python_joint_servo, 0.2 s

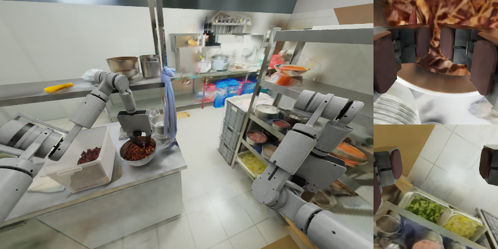R joints 153 -106 -63 -98 121 -142 -12, 360 -452 60, 1 -1 -100, 66 75 0, 101. L joints -6 79 139 41 -54 -112 -27, 672 292 76, 16 2 -99, -7 100 1, 24. Torso joints 265. Base. Camera 54 -1 683, 82 1 -58, 0 -100 -1
right.servo_j([2.679, -1.859, -1.096, -1.712, 2.112, -2.470, -0.201])
right.gripper.move(0.101)
left.servo_j([-0.096, 1.378, 2.432, 0.712, -0.945, -1.963, -0.467])
left.gripper.move(0.024)
torso.move(0.265)
base.move(0.000, 0.000, 0.000)

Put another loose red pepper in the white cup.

left.servo_j([-0.092, 1.378, 2.432, 0.713, -0.945, -1.963, -0.468])
left.gripper.move(0.028)
